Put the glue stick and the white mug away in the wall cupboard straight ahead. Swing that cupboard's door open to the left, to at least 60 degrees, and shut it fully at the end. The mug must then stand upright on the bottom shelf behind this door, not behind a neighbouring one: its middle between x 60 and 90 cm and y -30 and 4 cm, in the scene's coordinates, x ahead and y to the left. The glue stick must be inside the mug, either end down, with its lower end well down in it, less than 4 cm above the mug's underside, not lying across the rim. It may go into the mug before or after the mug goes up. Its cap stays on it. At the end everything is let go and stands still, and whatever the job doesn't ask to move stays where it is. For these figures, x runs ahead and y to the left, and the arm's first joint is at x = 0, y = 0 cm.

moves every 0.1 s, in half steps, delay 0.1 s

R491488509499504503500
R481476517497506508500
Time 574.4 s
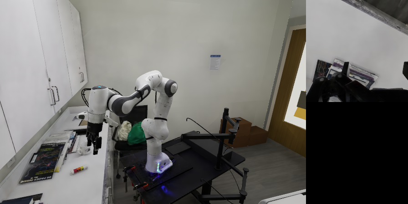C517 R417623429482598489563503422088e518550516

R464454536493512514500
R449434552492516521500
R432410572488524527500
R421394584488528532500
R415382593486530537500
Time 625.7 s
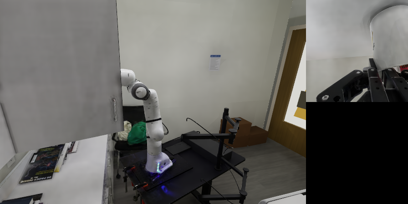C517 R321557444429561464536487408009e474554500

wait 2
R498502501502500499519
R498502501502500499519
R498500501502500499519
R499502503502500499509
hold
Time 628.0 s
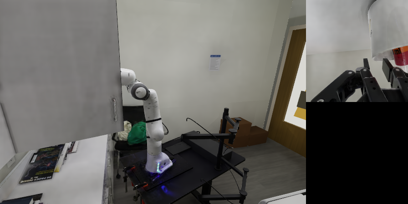C517 R320551445428559464535485407029e474554500

R508518499
R508516499
R509516500
R509514500
R507512501
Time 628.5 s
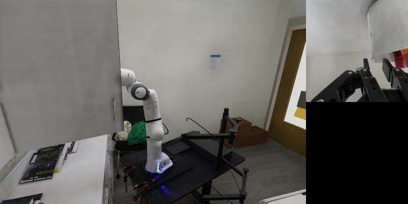C517 R320553444428559463535485407029e473554500

R508506503
R507504501
R507502501
R505500502
R505496502
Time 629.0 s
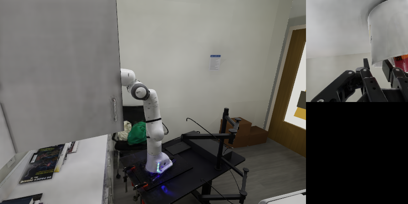C517 R321554444429560464535486407029e474554500

R503496503
R503496501
hold
hold
hold
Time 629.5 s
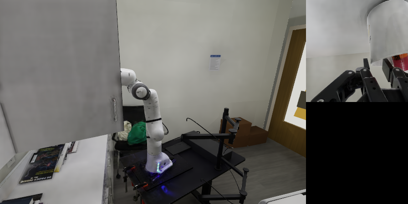C517 R321554444428560464535486407029e475553500

hold
R506492504498500505500
R515484509495500513500
R533472514493500519500
R550468519492498521500
R575470525494498516500
R592474533498498510500
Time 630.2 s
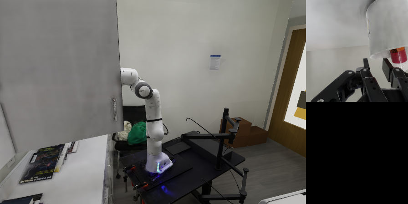C517 R325549446423551462535485408029e482551502

R585480532
R588484535502498499500
R589490537
R592494540504496494500
R571498532502496495500
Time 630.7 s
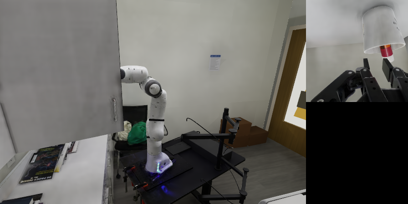C517 R339545450422550463535486407029e496549505

R568498529503496492500
R562500525501496493500
R556500523501496493500
R550498524502496495500
R544498520502496495500
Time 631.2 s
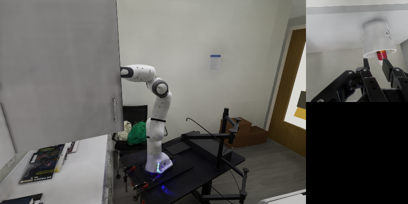C517 R352544455424554464534486407029e508548507

R531498515500496496500
R525496513
R520496511
R519496509
R519494509500494496500
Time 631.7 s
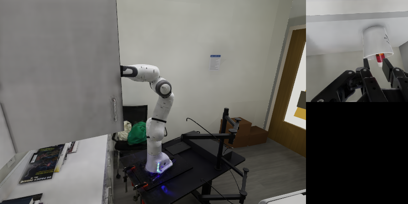C517 R356544457425555465534486407029e513549508

R519494509500494496500
R519492509498494496500
R511492506
R508494503
R503494501
